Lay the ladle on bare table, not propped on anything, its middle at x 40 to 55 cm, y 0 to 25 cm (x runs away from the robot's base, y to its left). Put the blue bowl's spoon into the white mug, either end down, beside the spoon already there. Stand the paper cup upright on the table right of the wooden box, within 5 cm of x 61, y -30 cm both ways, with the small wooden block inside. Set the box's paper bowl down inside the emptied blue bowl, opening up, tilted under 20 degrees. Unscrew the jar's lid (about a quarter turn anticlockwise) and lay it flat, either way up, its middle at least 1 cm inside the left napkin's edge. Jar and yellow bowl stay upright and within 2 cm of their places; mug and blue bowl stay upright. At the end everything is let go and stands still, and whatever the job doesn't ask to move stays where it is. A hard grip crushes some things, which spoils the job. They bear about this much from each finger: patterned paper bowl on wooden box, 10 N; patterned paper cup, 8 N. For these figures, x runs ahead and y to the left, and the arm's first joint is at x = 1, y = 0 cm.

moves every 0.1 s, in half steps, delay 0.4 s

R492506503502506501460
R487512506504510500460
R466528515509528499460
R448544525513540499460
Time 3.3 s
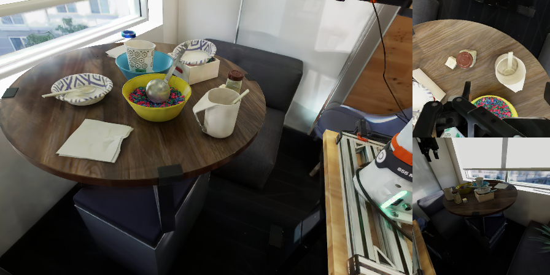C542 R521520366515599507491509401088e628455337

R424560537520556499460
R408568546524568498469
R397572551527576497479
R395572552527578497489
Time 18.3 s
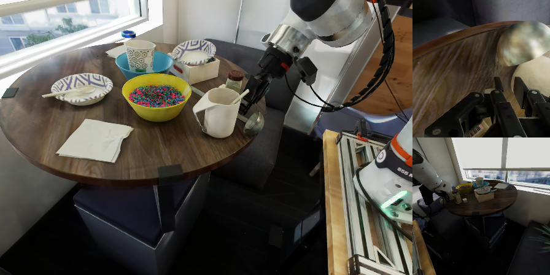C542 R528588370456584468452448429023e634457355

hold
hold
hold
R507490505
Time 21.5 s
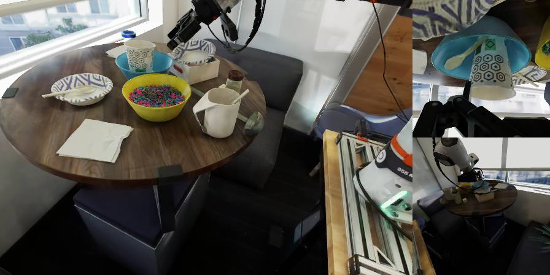C542 R471564413428569490512497401088e592464348

R481516495
R482518495
R484518496
R487514499
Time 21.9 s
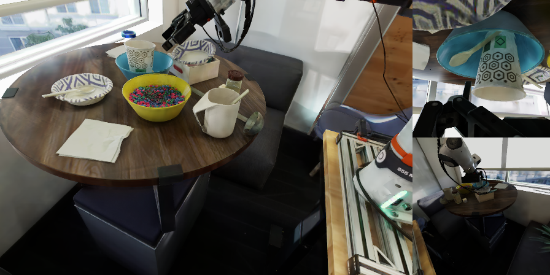C542 R468565415428568490514500401088e587467349

R493508502
R496502500
hold
R501494498
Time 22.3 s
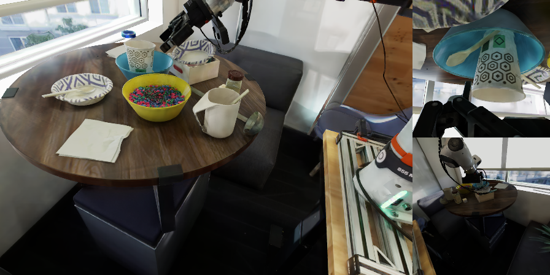C542 R466566414427568488516500401088e586467349

R503496499
R503496499
R505496498
R505496498
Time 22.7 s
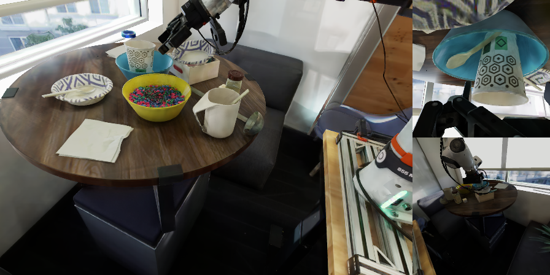C542 R465567415428568488516500401088e584469349

R503496497
R503498497
R503496497
R494506498
R486514497
R468530494
R451546494
R443558498
R439564502
R444560506
R450552509
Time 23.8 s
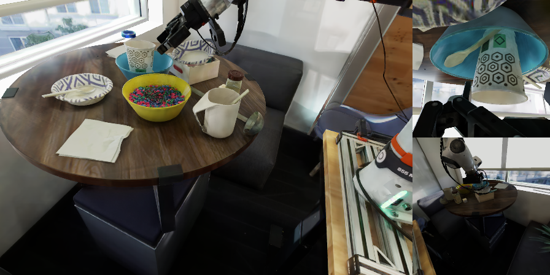C542 R464568413427567488516499401088e583469349

R458540510
R467532509
R473524509
R477520509
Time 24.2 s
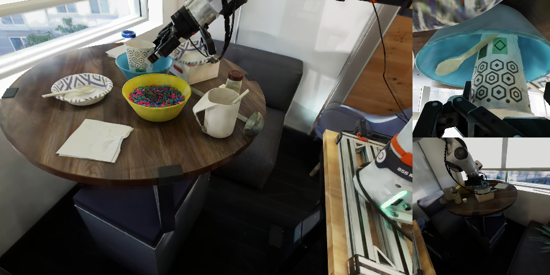C542 R457574412427567487516499401088e577474349

R482516508
R486514508
R487512506
R490512505
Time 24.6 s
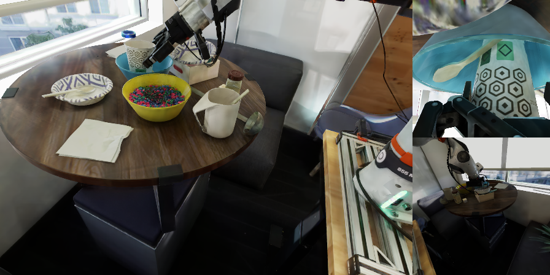C542 R454578412428568488516499401088e573477349

R490512505501500498488
R492510503501500498488
R495506502500500500491
hold
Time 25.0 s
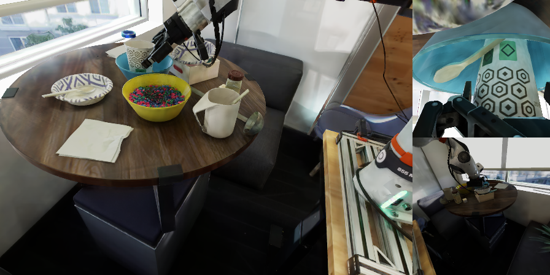C542 R453578412427568488516500401088e572478349

hold
R503496499
R503496499
R503496497
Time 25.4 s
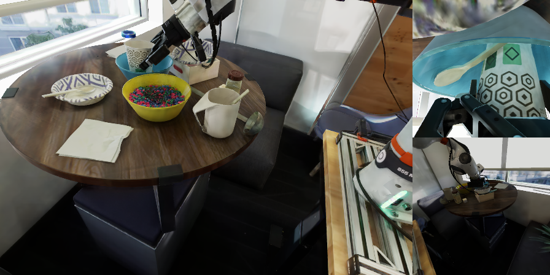C542 R452580413428568488516500401076e571479349

R503496497
R503496497
R499490497
R495482496
R493470495
R491460495
R498444495
R502432494
R507410494
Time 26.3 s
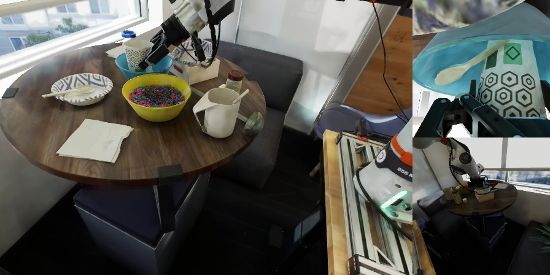C542 R451579413427568488516500401077e571479349

R510392495498500493500
R513390494498500493500
R514396492498500493500
R514424490498500493500
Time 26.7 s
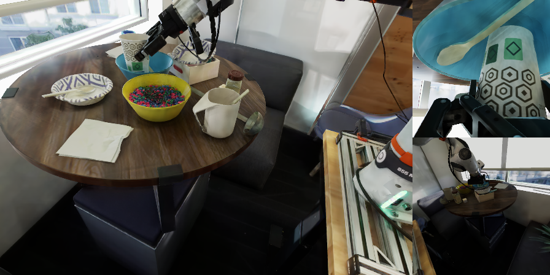C542 R449572413426566488517501401077e573478349

R514450490498502493500
R514478492498502493500
R514496492498502493500
R513504494501500492500
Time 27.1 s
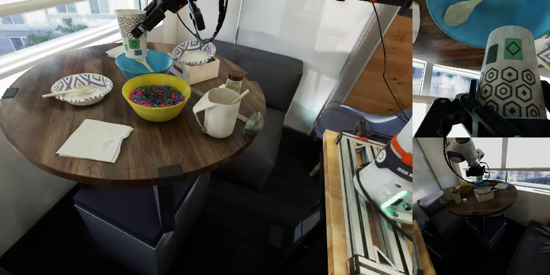C542 R448556414426566488517501401077e578473349

R515506495501500492500
R515506495501500492500
R513506494501500492500
R513504494498502493500
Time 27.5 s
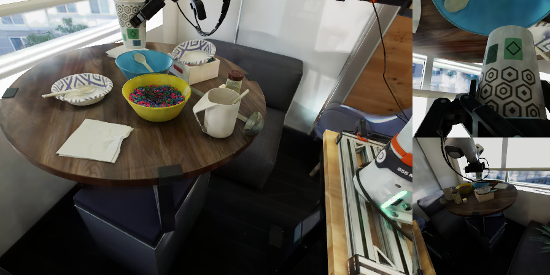C542 R448550413426566488517500401077e581471348

R510504495
R508502497
R505500498
R503498497
R503496499
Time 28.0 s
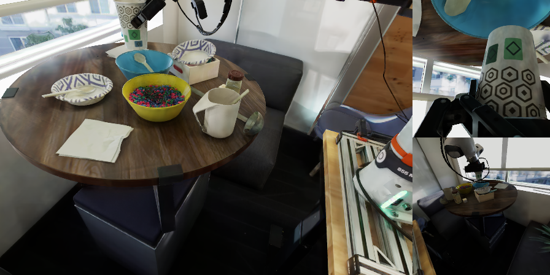C542 R449551413427568488517500401077e581471348

R501496498
hold
hold
hold
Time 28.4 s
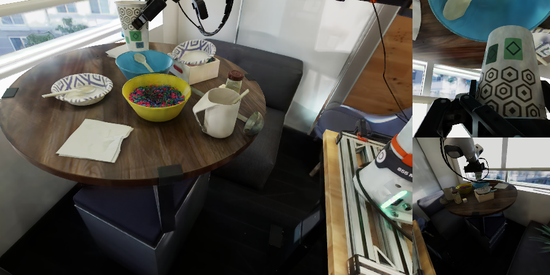C542 R450552413428569488516500401077e581471347

hold
hold
R504490506
R510480512
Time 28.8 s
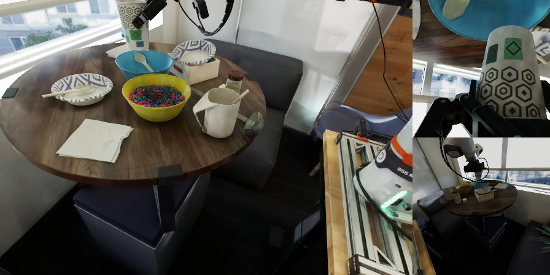C542 R450551412428568488516499401077e582470348

R531450531502502501500
R548424548502504501500
R575406572502508501500
R598400586501510503500
R616420600501510503500
R627442604501510503500
R630474609501510503500
